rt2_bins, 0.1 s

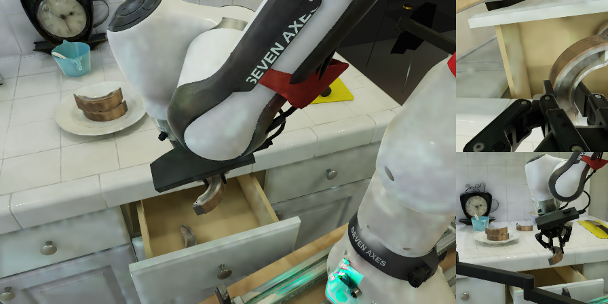R 245 172 245, 3 -29 -96, 33 91 -27, 27. Camera -130 374 714, 62 -38 -69, -51 -86 1

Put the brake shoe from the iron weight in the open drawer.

0 128 128 128 128 128 128 254
